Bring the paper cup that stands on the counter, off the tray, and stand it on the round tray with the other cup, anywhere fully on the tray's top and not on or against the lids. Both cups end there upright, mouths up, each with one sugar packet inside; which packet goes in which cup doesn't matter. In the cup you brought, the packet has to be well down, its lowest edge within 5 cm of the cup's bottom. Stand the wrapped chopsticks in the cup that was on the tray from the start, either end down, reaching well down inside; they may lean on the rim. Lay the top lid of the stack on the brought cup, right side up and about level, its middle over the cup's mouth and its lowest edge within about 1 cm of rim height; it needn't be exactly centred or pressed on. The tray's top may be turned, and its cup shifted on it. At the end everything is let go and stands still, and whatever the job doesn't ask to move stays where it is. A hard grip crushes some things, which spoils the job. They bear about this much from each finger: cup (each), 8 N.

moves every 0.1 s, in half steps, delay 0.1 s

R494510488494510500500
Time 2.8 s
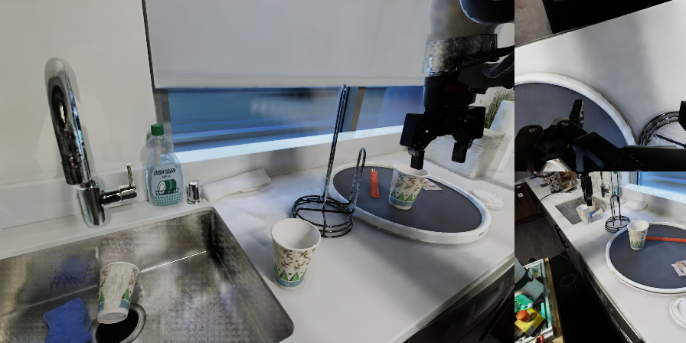C525 R588544357514599490403511478085e638454262

R489522476488520500500
R479534463480534501500
R474542451474542501500
R470542447470548501500
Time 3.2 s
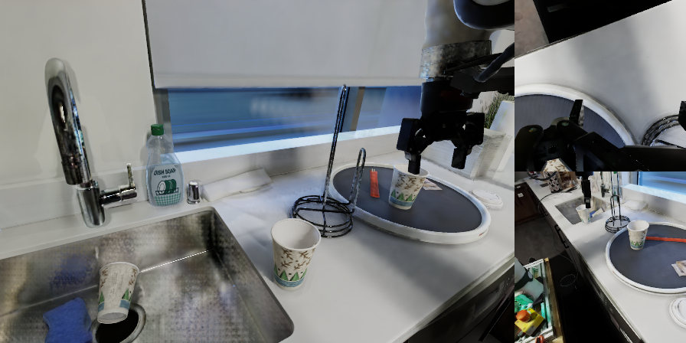C525 R586547355512598485401510487085e637454264

R468542447470550501500
R468538447470552503500
R468534449470552505500
R470532451470552507500
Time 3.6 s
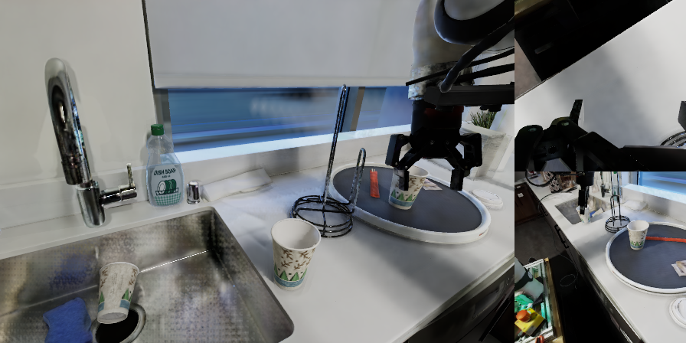C525 R581554348505595470401508509085e635454269

R470530451470552509500
R471528453470554511500
R469526455470554513500
R465524459472554515500
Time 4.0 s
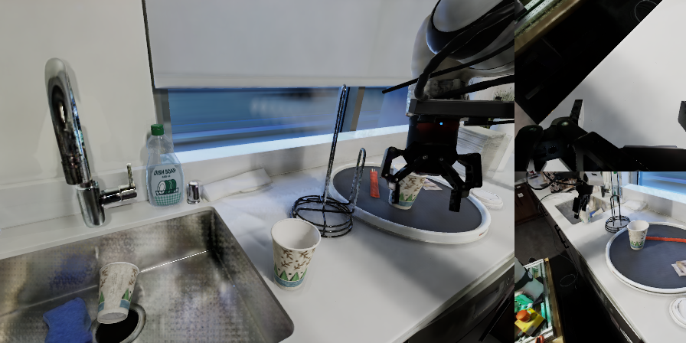C525 R576559341492590457405506532085e635454272

R463526463474554515500
R459526467479556517500
R459526469481556517500
R457524471481556519500
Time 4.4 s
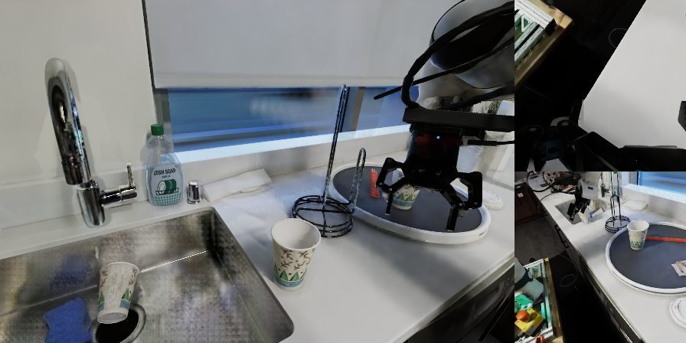C525 R570563336473582450416505553085e635454273

R457520471483556519500
R455514473485556520500
R455508473487556520500
R453502477487556520500
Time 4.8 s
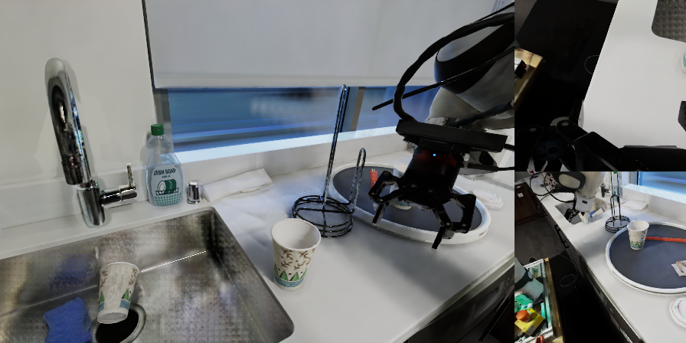C525 R562567332452573451431503573085e635454272

R451500480489556522500
R445496484491556522500
R444494488491554522500
R444492496493552522500
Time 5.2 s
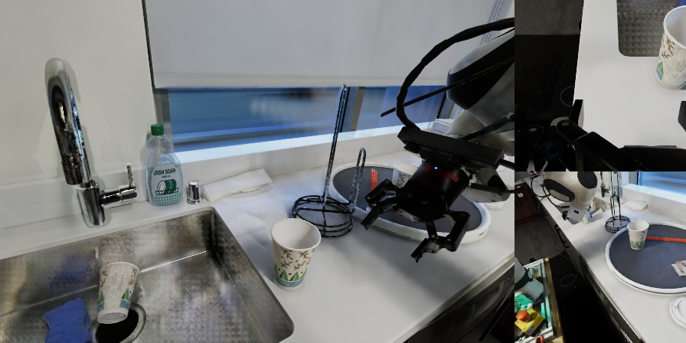C525 R554568331431562462453502588085e636454269

R444490502497552524500
R444494512499552524500
R446500516501550526500
R457512517503546524500
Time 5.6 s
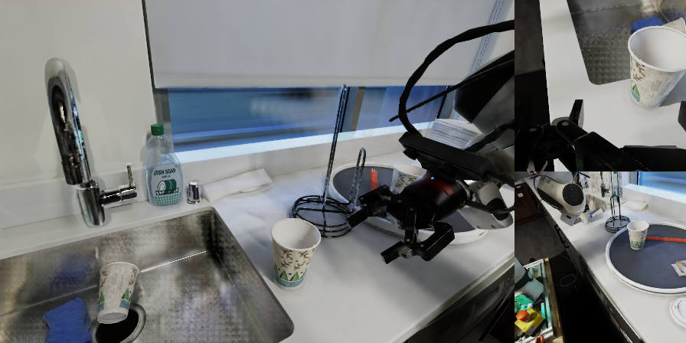C525 R544567332416551480478502598085e637454266

R467522517503540520500
R477530517502534516500
R484526514502524510500
R490528510502518506500
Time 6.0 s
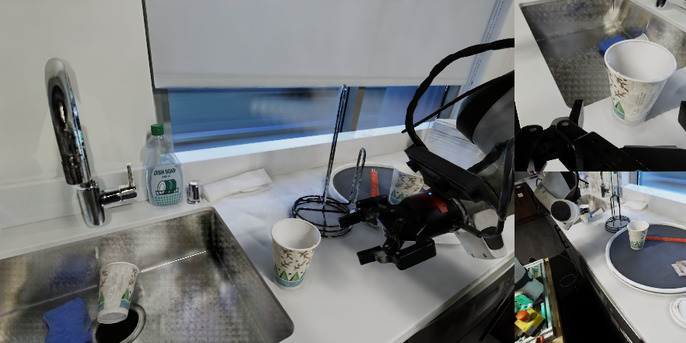C525 R538569335409541498499501600085e635454268

R492524508502516504500
R492524506504516506500
R494524502504514506500
R494524500504514506500
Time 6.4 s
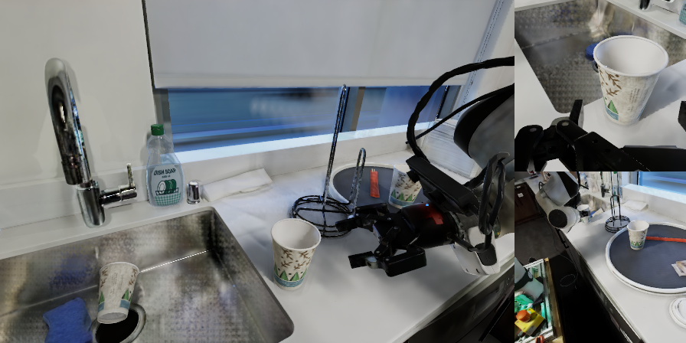C525 R537572336407537506507500600085e633454271

R494524500502514506500
R494516498502510506500
R494508496502506504500
R494502496
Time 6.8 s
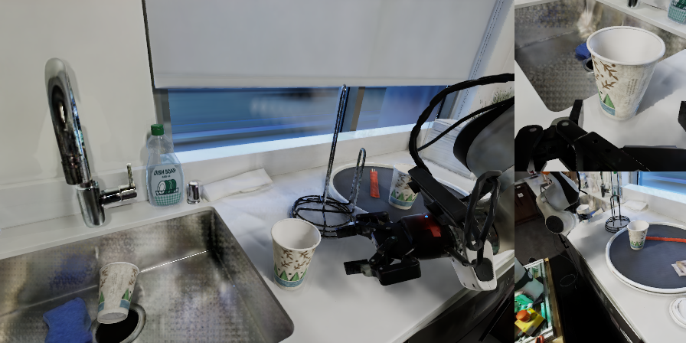C525 R537576337408536512513500599085e631454273

R494496496
R494496496
R494496496
R496496496
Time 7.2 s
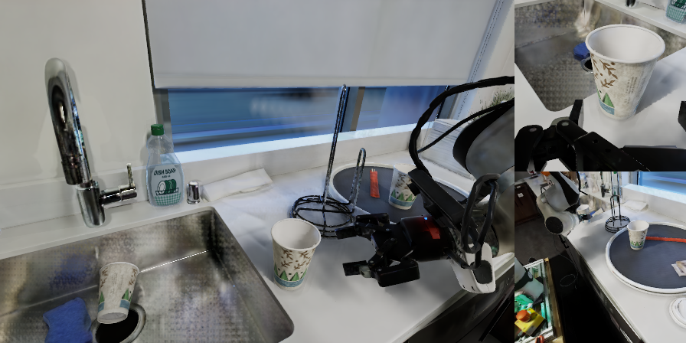C525 R537576337408536513514500599085e631454274

R498498496
hold
hold
hold
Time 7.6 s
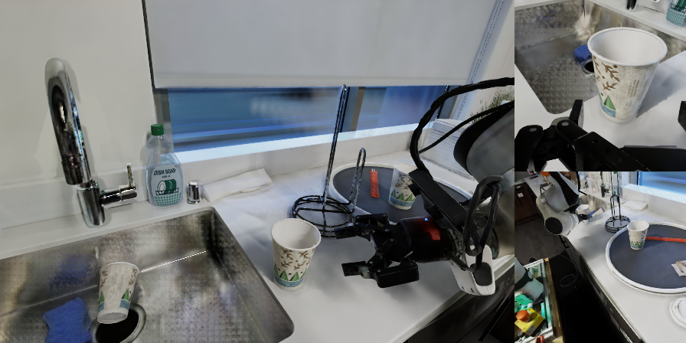C525 R537576336407535514514499599085e631455274

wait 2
R476508505
R450518510
R424528514
R405538519
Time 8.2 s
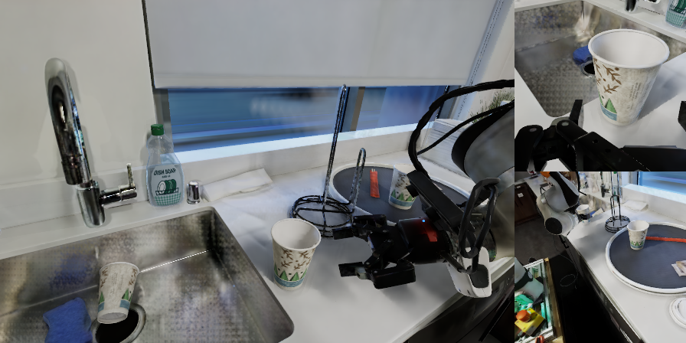C525 R534576336407534514515499599085e629455276

R413540521
R419544523
R427544524
R437538524500500494500
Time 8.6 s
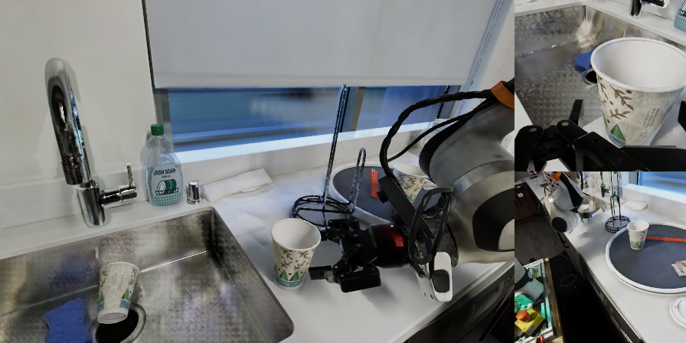C525 R522579337406531513514499599085e623458284

R445534522500500494500
R455528517500500492500
R462524515500502492500
R474518513500502492493
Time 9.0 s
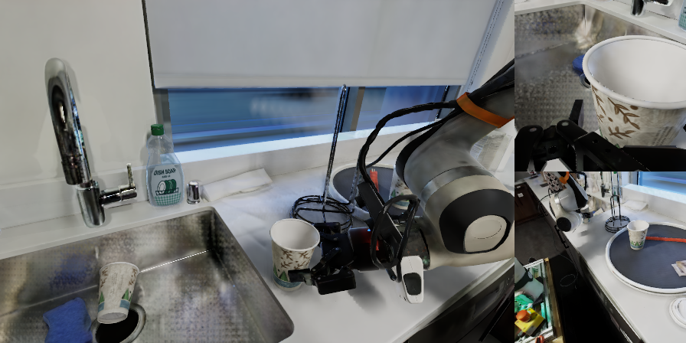C525 R515583339406531513514500599085e618460290

R482512511500502492493
R490508510500500492494
R494506508500500494500
R496494508500500494500
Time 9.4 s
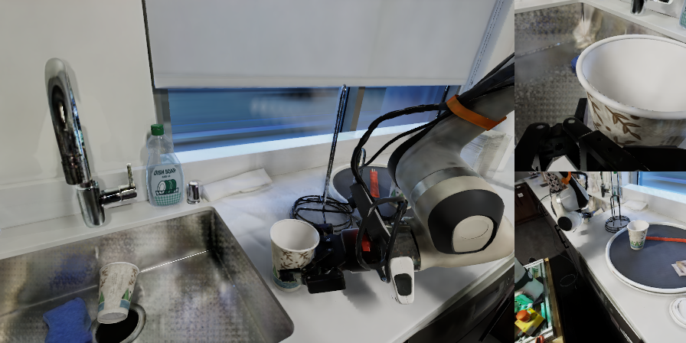C525 R513584340406532513514500599078e616461292

R496482506500500494500
R496462504
R498446502
R528436499
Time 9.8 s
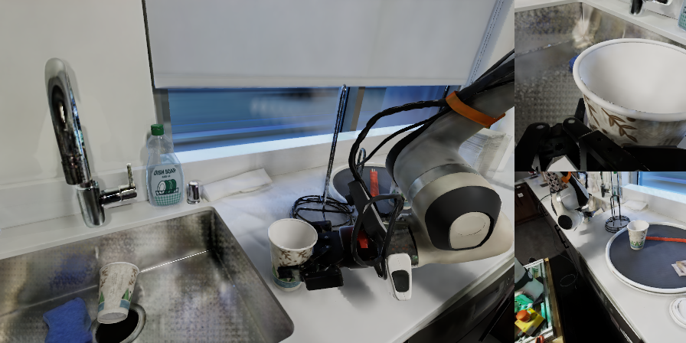C525 R512582341406532514514498599078e617461291

R556434496
R588450495496496496500
R610468501496494496500
R622482506496494496500
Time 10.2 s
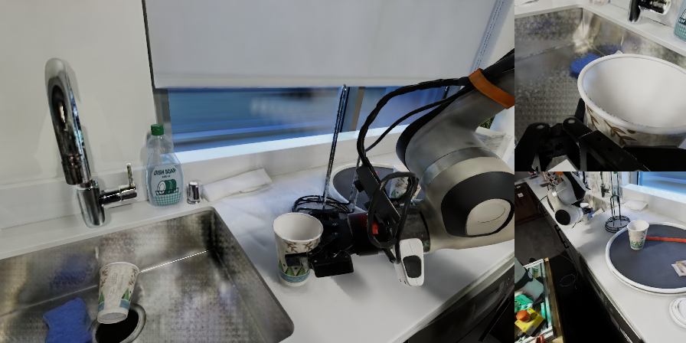C525 R517576341407533513513498599078e621458285

R598486505496496500500
R592484505494494502500
R592482505494492502500
R600480509494492502500
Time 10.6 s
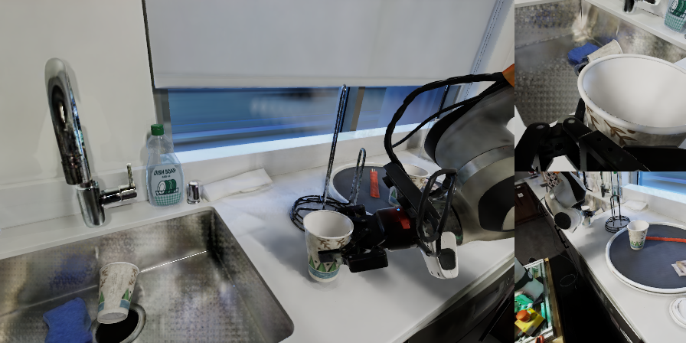C525 R530576343407535512512497599078e627456281

R584478507494494504500
R586476509494494504500
R588476509494492504500
R597474515494492502500
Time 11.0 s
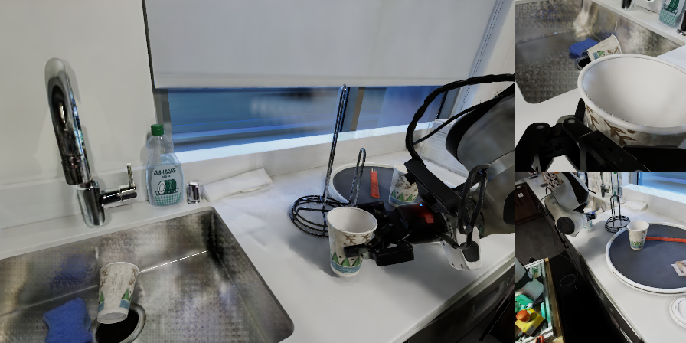C525 R542576346407535509509497600078e631455279

R580476512494494502500
R582474513494494502500
R584474513492492502500
R593472519492492502500
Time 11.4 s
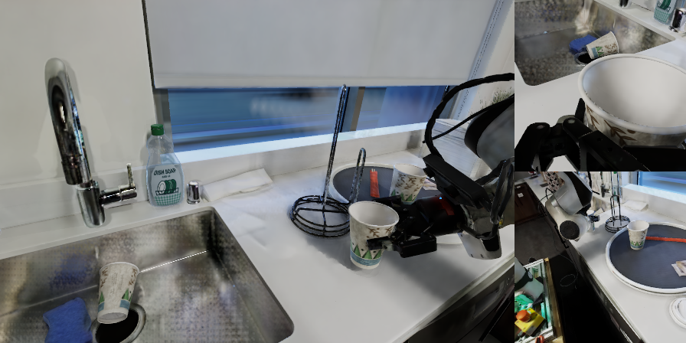C525 R553574350407535507506496600078e634455279

R579474518494494502500
R579474522494494502500
R579472524494492500500
R589472529492490500500
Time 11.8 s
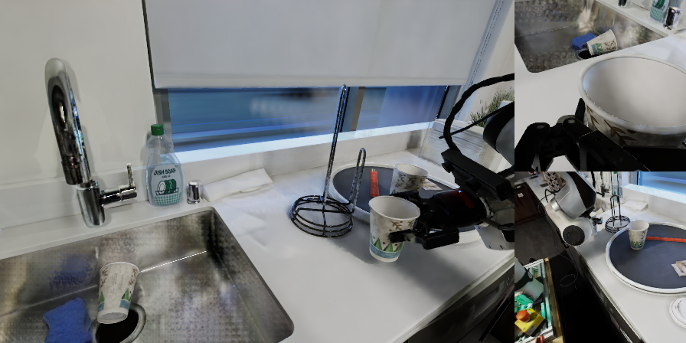C525 R565572353406534504503496600078e637455279

R575474528492492500500
R577476532492492500500
R579480532492492500500
R587482535492490500500
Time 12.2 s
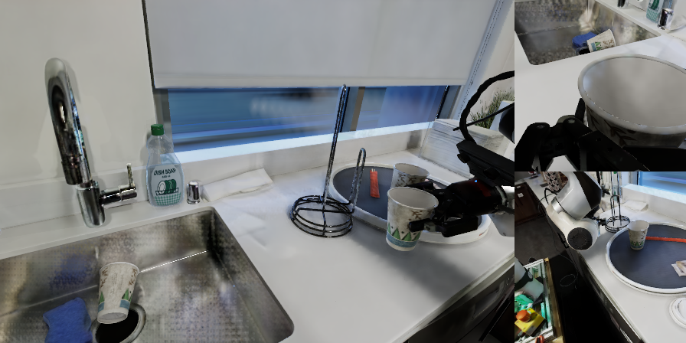C525 R575569358406534502500496600078e640455280

R575486530492492500500
R577488534490492498500
R581488535490490498500
R589484539490488498500
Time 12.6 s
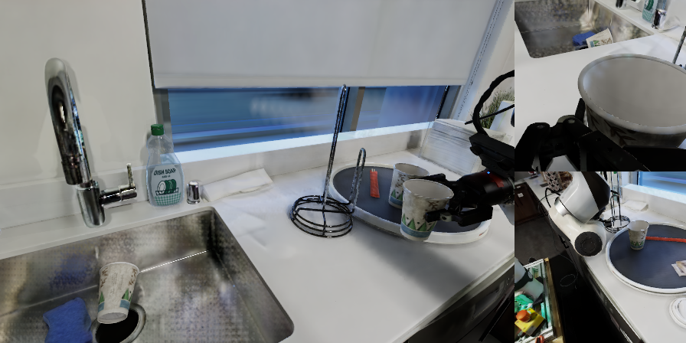C525 R585567363406534500498495600078e641455283

R577488534490490498500
R581488535490490498500
R583490535490490498500
R591486541490488498500
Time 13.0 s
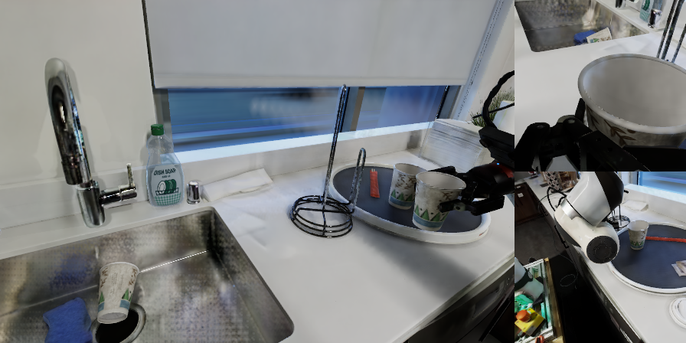C525 R595564369406533497494495600078e643457288

R577490534490490496500
R581490535490490496500
R583492537488490496500
R593488541488490496500
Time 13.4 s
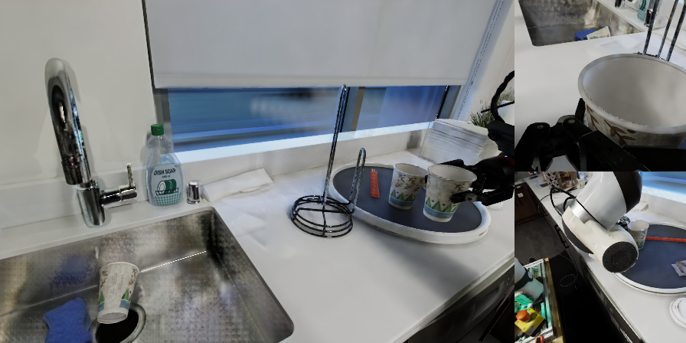C525 R605562375406533494491494599078e645459294

R581492533488490496500
R583494535488490496500
R585496537488490496500
R593496543488488496500
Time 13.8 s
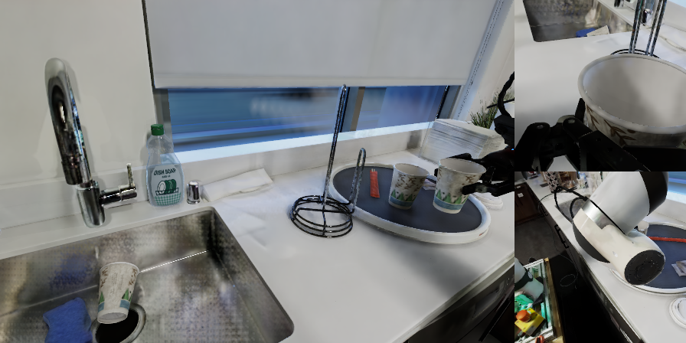C525 R615560381406533491489494599078e647462301

R581498533488490494500
R585504537488490494500
R585508537488490494500
R587510539488490494500
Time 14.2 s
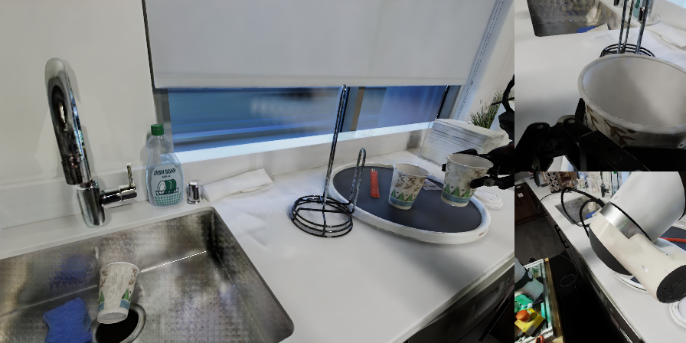C525 R625559388406533489486494599078e649466308

R583510535488490494500
R571522526488490494500
R557528518488490494500
R546532511488490494500
